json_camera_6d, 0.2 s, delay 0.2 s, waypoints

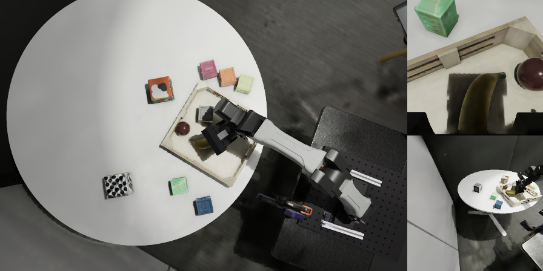R 51 9 1039, -56 39 73, -55 -84 3, 29. Camera 1073, -1 -5 -100
{"arm": {"position": [0.051, 0.009, 1.039], "rotation": [-0.623, 0.384, -0.682, -0.549, -0.836, 0.031], "gripper": 0.029}}

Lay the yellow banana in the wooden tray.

{"arm": {"position": [0.057, 0.017, 1.045], "rotation": [-0.616, 0.381, -0.690, -0.568, -0.821, 0.054], "gripper": 0.000}}
